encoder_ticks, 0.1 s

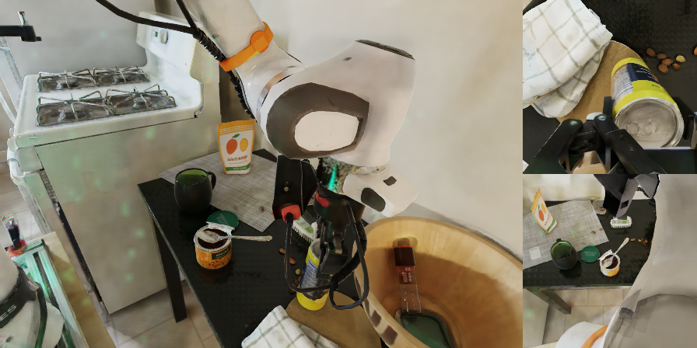R joints -36 9 5 -132 -1 139 19, 436 -269 150, -5 2 -100, 76 65 -3, 58. Camera 124 -424 537, 59 60 -54, 73 -68 5
1635,2153,2102,545,2034,3634,2259,58

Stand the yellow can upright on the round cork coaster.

1634,2151,2100,523,2033,3684,2257,18
